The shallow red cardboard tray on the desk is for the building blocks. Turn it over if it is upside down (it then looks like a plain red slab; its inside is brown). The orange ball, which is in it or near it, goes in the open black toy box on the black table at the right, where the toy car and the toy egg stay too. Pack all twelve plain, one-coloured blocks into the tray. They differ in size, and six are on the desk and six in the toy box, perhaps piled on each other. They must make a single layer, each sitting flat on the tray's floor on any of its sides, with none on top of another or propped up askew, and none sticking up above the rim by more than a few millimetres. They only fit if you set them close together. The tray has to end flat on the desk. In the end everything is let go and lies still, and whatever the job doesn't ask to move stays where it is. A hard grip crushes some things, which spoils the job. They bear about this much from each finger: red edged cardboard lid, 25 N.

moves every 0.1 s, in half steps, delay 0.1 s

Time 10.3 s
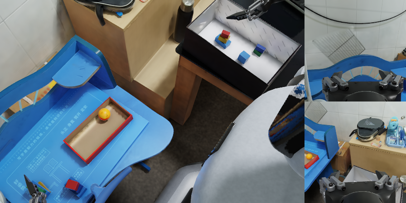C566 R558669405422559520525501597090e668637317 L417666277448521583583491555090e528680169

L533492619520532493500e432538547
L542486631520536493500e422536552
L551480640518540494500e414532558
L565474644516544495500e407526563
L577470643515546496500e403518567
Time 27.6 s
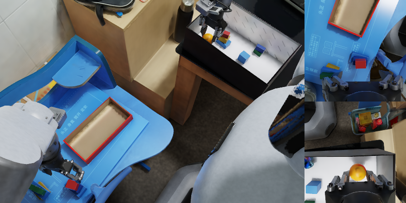C566 R550714406499600500427499569039e625594384 L438712284500598480596494471090e459561256

hold
R500510497 L500510497500498500460
R500516497 L501522494500498500460
R502512499 L504518495500498500468
R500512500 L502518493500498500487
R500516503e485496507 L502524493
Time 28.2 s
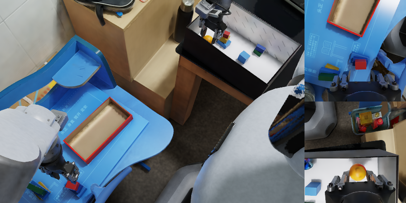C566 R550717406499600500427499568039e624594384 L438715283500598479596494472050e458563257

R501520502e483494508 L504530492
R504518502 L504530492
R502520499 L501530494
R500520500 L500530497e494518515
R501516502 L500522500e497514512
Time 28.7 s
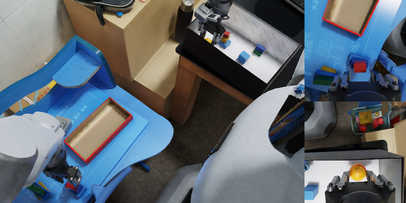C566 R550721406499600500427499568039e622594386 L439722282500598479596494472048e455567258

R501512502 L499516498
R498510501 L497514500
R498506501499500498514 L498508501500498500477
R498500501500500500515 L498502501500498500477
R500498503500500500511 L498500501501498502485
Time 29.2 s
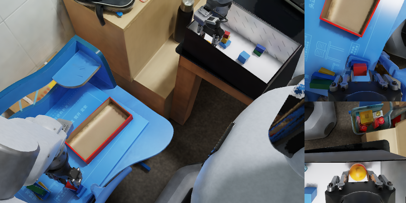C566 R550724406500600500427500569046e620594387 L439725281500598479596494472037e454570260

L498500501500498500494
L500500500500500500494
L497500500500500500494
L499500498500500500504
R500496500 L500496500500500500490
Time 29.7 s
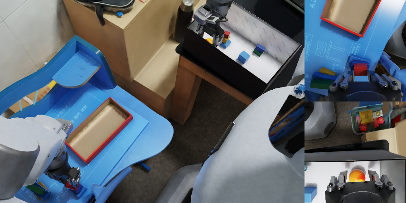C566 R550724406500600500427500569053e620594387 L439725281500598479596494473032e454570260

R500492500 L500492500
R500484500 L498480501500500500504
R502478499 L498472501
R499472498 L496466501
R499468498e506480491 L498464501
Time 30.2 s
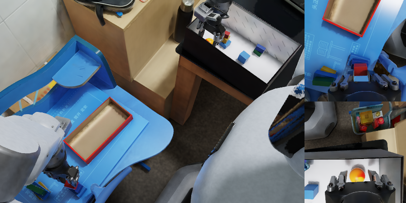C566 R551720406500600500427500569053e621593386 L439721282500598479596494473032e456567259

R501466502e507476490 L496464505502508499500
R504466502 L496464508502518499500
R510468503503496498490 L495462514503528500500
R515468506505492496490 L498462517503536500500
R524468512506488495493 L500462523502536499500
